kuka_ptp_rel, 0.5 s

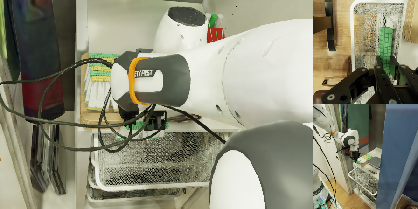R joints 12 -7 -11 -149 -2 141 91, 426 14 158, -4 2 -100, 100 6 -4, 17. Camera -10 184 885, 55 -22 -81, -9 -98 20

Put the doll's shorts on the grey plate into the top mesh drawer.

PTP_REL {A1 0.08, A2 20.27, A3 1.31, A4 2.33, A5 8.69, A6 17.79, A7 -6.16}
GRIP(0.0)
